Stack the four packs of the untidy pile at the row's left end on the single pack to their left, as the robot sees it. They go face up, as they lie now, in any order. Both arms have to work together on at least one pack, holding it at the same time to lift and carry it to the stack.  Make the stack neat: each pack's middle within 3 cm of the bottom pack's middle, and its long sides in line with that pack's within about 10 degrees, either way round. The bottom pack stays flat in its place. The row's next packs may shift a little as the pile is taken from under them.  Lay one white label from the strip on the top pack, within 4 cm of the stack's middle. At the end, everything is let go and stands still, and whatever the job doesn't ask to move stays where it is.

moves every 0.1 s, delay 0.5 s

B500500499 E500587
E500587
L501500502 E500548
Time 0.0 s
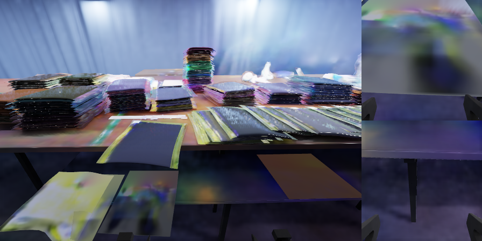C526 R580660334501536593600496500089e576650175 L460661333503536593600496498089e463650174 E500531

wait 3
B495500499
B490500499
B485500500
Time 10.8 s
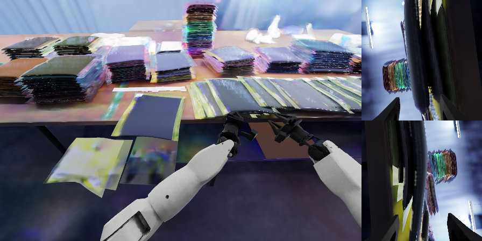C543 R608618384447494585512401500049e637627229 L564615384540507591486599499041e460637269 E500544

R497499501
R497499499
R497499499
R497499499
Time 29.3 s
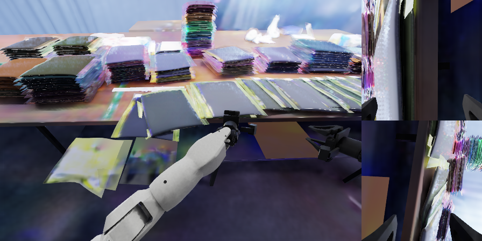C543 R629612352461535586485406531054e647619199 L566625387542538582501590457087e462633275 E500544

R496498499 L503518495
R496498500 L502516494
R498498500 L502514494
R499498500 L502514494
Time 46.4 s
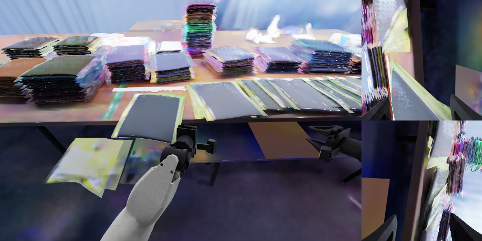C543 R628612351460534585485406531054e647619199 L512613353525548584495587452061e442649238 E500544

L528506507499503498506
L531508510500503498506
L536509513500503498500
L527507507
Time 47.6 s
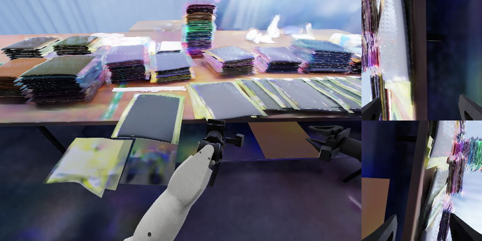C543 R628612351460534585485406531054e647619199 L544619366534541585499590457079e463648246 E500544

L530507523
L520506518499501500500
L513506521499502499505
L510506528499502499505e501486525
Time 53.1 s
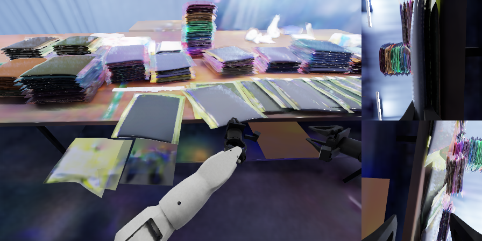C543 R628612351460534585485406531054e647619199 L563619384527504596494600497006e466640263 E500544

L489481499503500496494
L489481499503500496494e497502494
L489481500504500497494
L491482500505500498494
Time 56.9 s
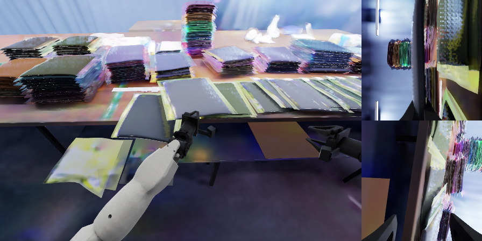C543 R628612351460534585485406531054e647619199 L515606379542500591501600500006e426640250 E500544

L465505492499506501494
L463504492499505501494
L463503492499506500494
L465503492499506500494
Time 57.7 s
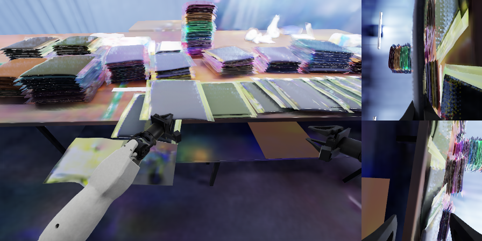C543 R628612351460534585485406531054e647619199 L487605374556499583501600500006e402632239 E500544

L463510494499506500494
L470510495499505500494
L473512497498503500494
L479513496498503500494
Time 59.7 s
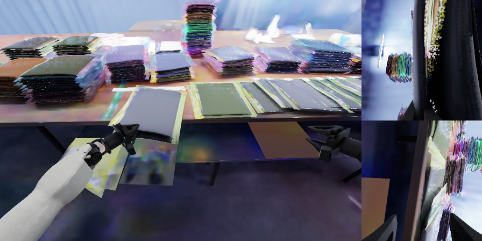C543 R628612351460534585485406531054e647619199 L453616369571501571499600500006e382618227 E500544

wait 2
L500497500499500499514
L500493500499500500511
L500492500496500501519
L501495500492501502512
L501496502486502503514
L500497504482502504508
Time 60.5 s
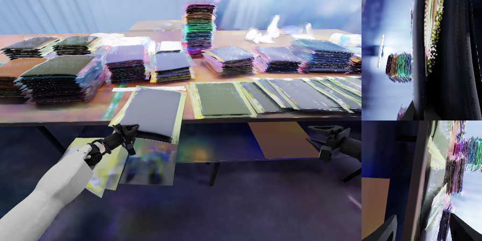C543 R628612351460534585485406531054e647619199 L453616369571500571500600500008e382617227 E500544

L499493505481501504510
L499491504481500504507
L499489504482500504510
L499489505482500504507
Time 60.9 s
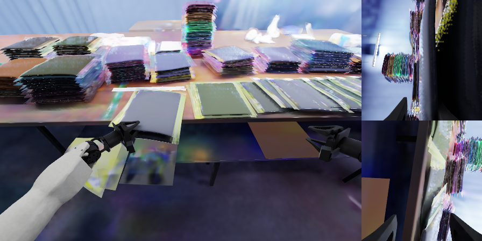C543 R628612351460534585485406531054e647619199 L453614369572507569501599489029e380615229 E500544

L499490501486499504508
L498491496489498503500
L497495484494499502500
L496499475497500502500
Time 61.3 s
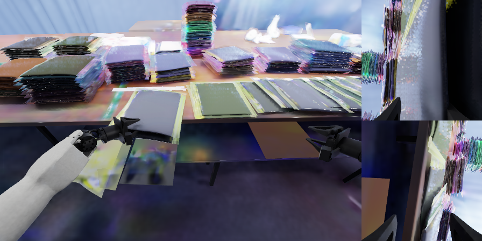C543 R628612351460534585485406531054e647619199 L453614370572530563496592461042e377610234 E500544

L495503470
L494506469
L502504471
L509505473
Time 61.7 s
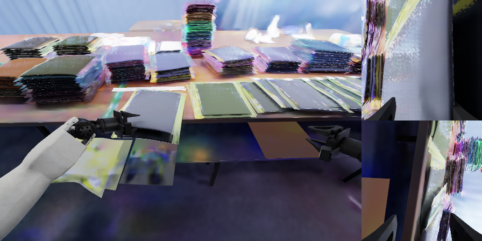C543 R628612351460534585485406531054e647619199 L454610369570542559494584447049e374605237 E500544

L523502479
L532499485
L534495490
L537493491
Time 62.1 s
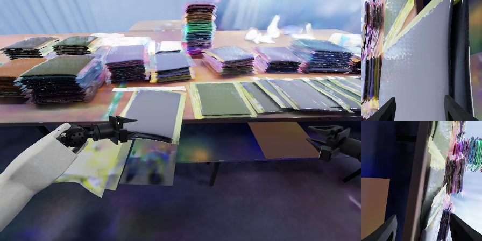C543 R628612351460534585485406531054e647619199 L452609359569542559494585447049e370600230 E500544

L537492493
L539491493
L527493495
L527493496
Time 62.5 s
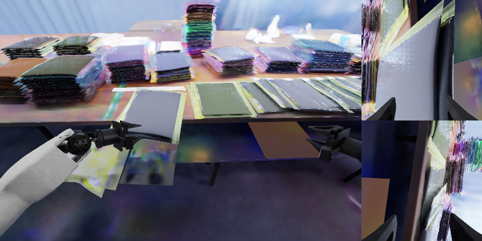C543 R628612351460534585485406531054e647619199 L462609353569543559494584446049e369600228 E500544

L531496495
L538493495
L529493495e518517512
L527496499501500500500
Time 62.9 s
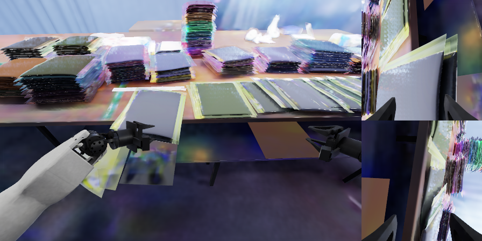C543 R628612351460534585485406531054e647619199 L476607350570542558494584446049e375607233 E500544

L530499504
L537501504501498501500
L540501508502498500509
L536504513502497501509
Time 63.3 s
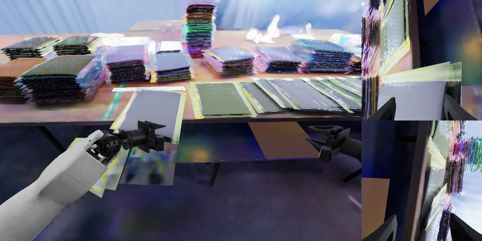C543 R628612351460534585485406531054e647619199 L488606348570543558494584446049e381613238 E500544

L535505514501496501505
L521502510
L522502510501498501507
L526509514501497502507
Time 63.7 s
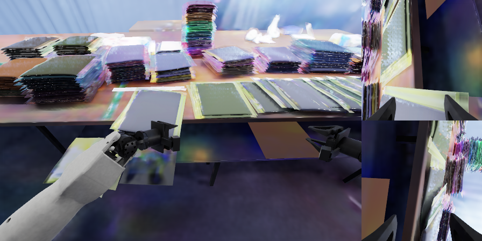C543 R628612351460534585485406531054e647619199 L499607350567542562494585448053e390620244 E500544

L529510521502495502505
L527505510
L525505511501497501507
L526509515502496502507
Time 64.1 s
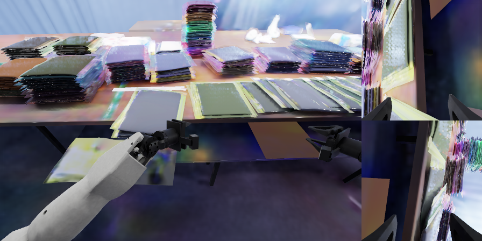C543 R628612351460534585485406531054e647619199 L510609354564541565496586449060e400626252 E500544

L530508521502495502500
L526506510
L526505510501497501507
L527509515501496502507
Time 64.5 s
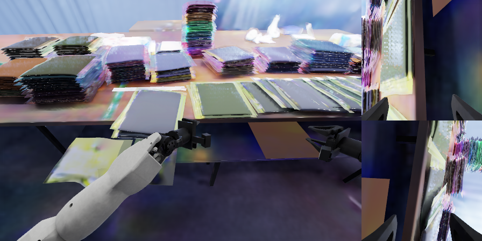C543 R628612351460534585485406531054e647619199 L519614359560541569497587450067e410629257 E500544

L530510520502495502500
L527505510
L525506510500497501507
L527508515501496502507
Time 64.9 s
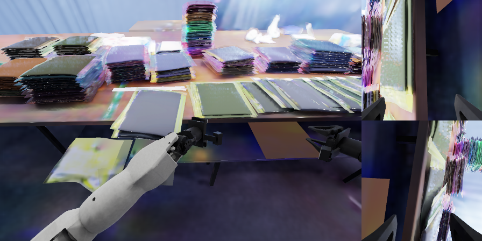C543 R628612351460534585485406531054e647619199 L529617365555540573498588453073e420632262 E500544

L529510521502494502500
L525504511
L524507511500498501505
L524507519501497502505
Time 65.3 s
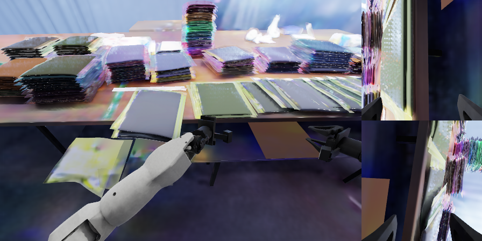C543 R628612351460534585485406531054e647619199 L539621370551540576500589454079e430633267 E500544

L519508523500497502500
L518504525500498501500e530497510
L515506528e529495510
L511506520
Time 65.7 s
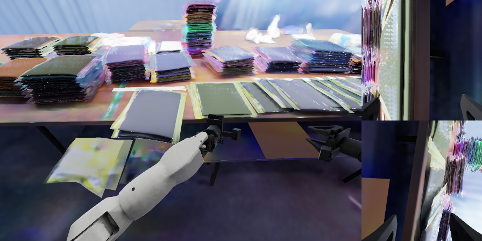C543 R628612351460534585485406531054e647619199 L548623377546538580502590457085e441634271 E500544

L504503521
L501502523
L498503524
L501505515
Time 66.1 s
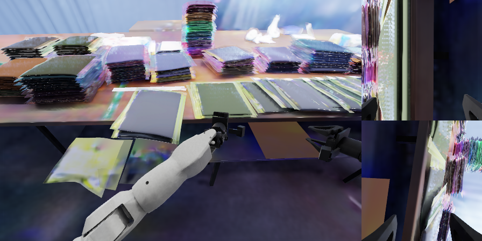C543 R628612351460534585485406531054e647619199 L554628387542538582501591458087e449633274 E500544

L503509508
L503507503
L502509499
L502510497
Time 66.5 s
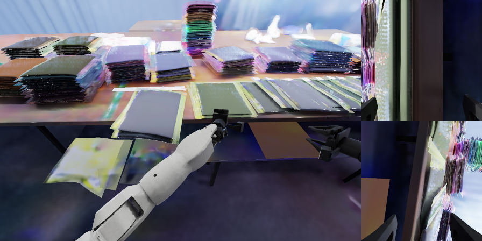C543 R628612351460534585485406531054e647619199 L554630397541539583501590457087e454631277 E500544

L502510497
L501507498
L501509496
L502510496
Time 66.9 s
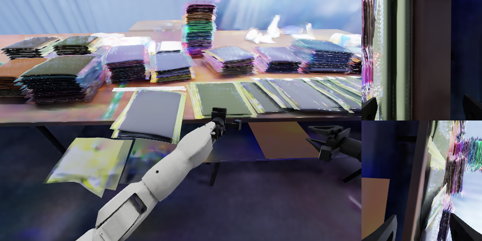C543 R628612351460534585485406531054e647619199 L554632399541538583501591458087e456630278 E500544

L502513495
L501515495
L501514495
L501513495497500502500
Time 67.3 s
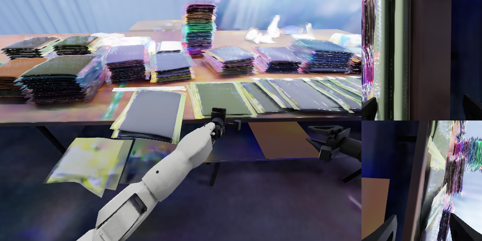C543 R628612351460534585485406531054e647619199 L554632399541536583502591459087e456631278 E500544

L501513495497500502500
L502512495497500502500
L502512494497500501500
L502513494496501501500
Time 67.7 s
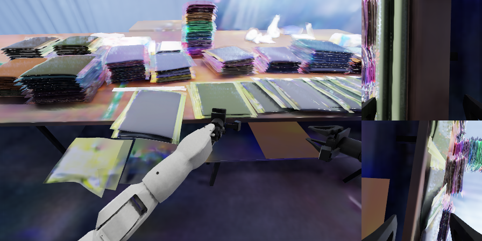C543 R628612351460534585485406531054e647619199 L554632400541534584503592461088e456631277 E500544

L501512495496501501500
L501511495497501501500
L501511495497501501500
L501510488497500501500
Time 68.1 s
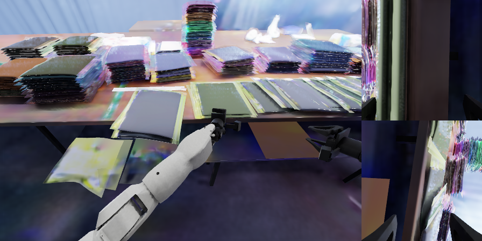C543 R628612351460534585485406531054e647619199 L554632400541534585503592462088e456631277 E500544

L501510480497501501500
L502509475497501501500
L500509476
L497509478
L496508478
L497508477
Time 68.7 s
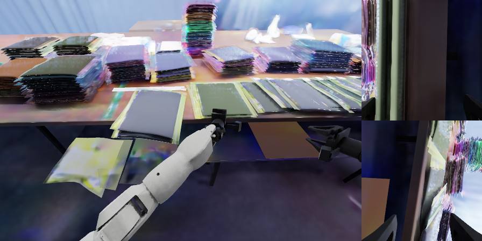C543 R628612351460534585485406531054e647619199 L555633397541535584503592461088e456632276 E500544

L497508477
L498507481
L497505485499500501500
L497500494507500501481
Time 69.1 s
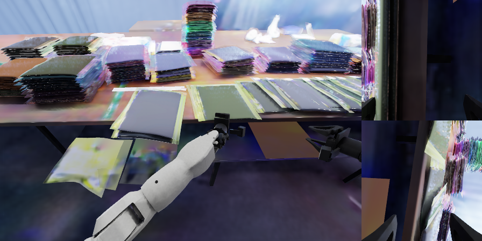C543 R628612351460534585485406531054e647619199 L556633388542535584503592461089e454635272 E500544

L497495501514501501481
L497493505517501501471
L496493507517500501483
L496490508517499501472
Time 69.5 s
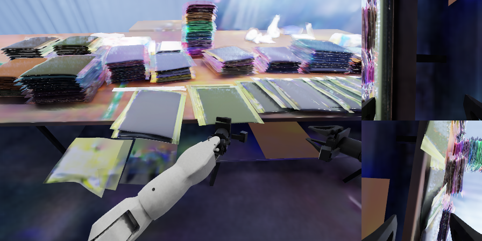C543 R628612351460534585485406531054e647619199 L556633382542535584502592460089e451637269 E500544

L496490507516498501482
L497489506511499501472
L497490504506499501483
L497490503503499501476
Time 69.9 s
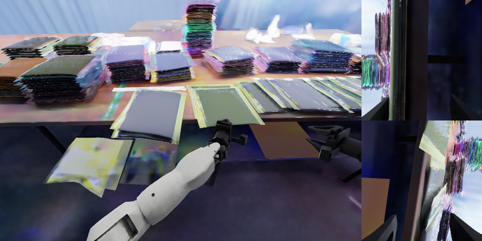C543 R628612351460534585485406531054e647619199 L556629383542515589502598482049e450638267 E500544

L498491503502500500486
L497494503501500500493
L497494503501500500494
L495484503501499501494
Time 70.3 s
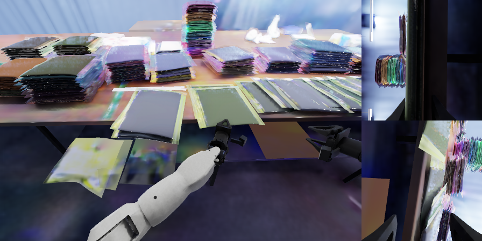C543 R628612351460534585485406531054e647619199 L556625384542500591501600499013e450638266 E500544

L493474503501499502494
L490466503501499503494
L488460504502500503494
L480454505503499499494
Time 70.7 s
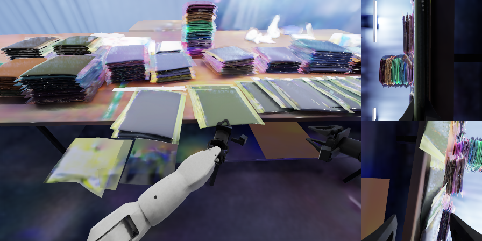C543 R628612351460534585485406531054e647619199 L556624384541499591501600500006e450638267 E500544

L474449505505499495494
L481460504506499495494
L488472504506499497494
L497482502505500499494
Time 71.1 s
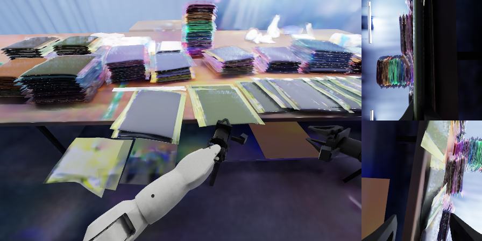C543 R628612351460534585485406531054e647619199 L554620383542506591496600495006e447636268 E500544

L499483501505500499494
L500482501505500499494
L499481502505500499494
L498483502504500499494
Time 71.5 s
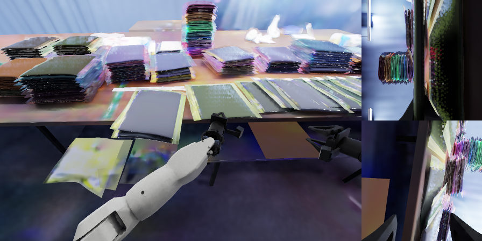C543 R628612351460534585485406531054e647619199 L547612385540505591499600495006e442635270 E500544

L498486503503500499494
L499491502
L500497501
hold
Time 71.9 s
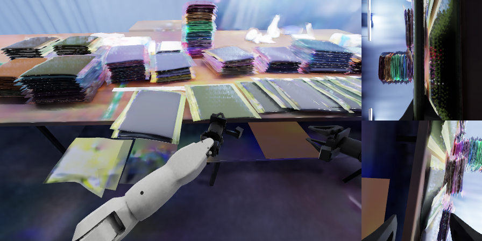C543 R628612351460534585485406531054e647619199 L548612384541504591499600496006e442635270 E500544

hold
L487493498
L473487495500502500494
L465484495
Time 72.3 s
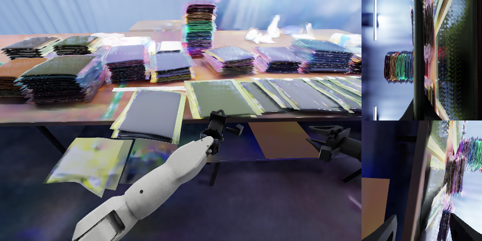C543 R628612351460534585485406531054e647619199 L547609384541501591500600499006e441634270 E500544

L458490498500501501494
L461494495
L466494492499502500494
L465497493499502500494
L464500493498503500494
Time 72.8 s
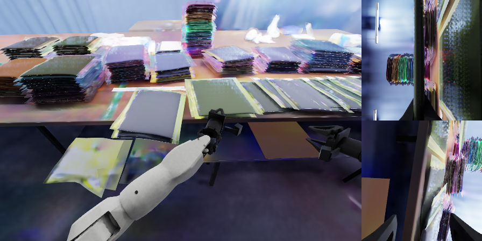C543 R628612351460534585485406531054e647619199 L541603383544500590501600500006e435633269 E500544

L463500494
L462501495499501501494
L463503493500502501494
L464503493500503500494
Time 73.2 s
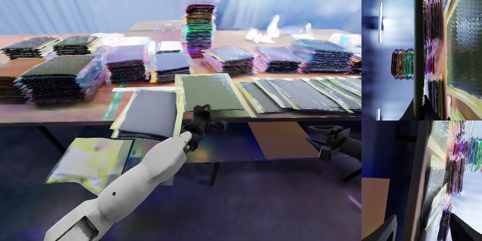C543 R628612351460534585485406531054e647619199 L528599381546499589501600500006e423631266 E500544

L461503494499502500494
L461505494498502501494
L463504493
L462503494500502500494e474490477
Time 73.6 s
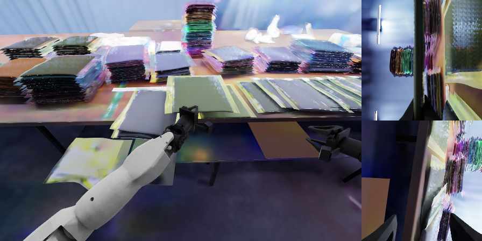C543 R628612351460534585485406531054e647619199 L514599379549500587500600499006e411629260 E500544

L461503493499503500494
L463504493
L462506493498502501494
L463504493
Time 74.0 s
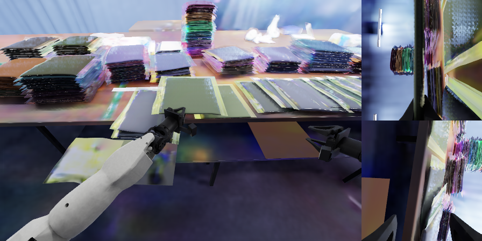C543 R628612351460534585485406531054e647619199 L500599377551500586500600499006e400625253 E500544

L463503493499502500494
L461503494
L461504493499502500494
L462505494499502501494
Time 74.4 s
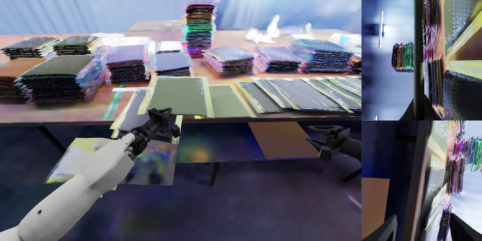C543 R628612351460534585485406531054e647619199 L486599375555500584500600500006e390620245 E500544

L461508495499502501494
L461511494498502500494
L470509496e488487484
L477515497e494494487
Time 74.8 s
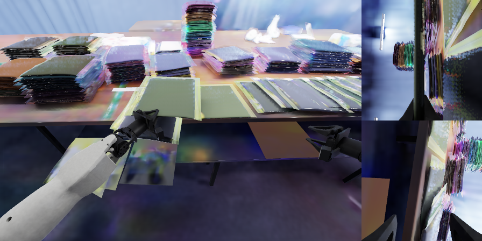C543 R628612351460534585485406531054e647619199 L472598372557499582501600501006e381613238 E500544

L485520497499501500494
L489521496
L491519498
L494516499
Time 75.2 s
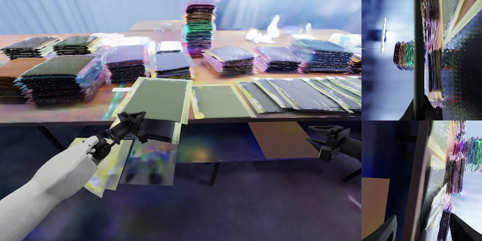C543 R628612351460534585485406531054e647619199 L458600370560500580499600500006e374607232 E500544

L496515499
L497510500
L497508500
L499508500
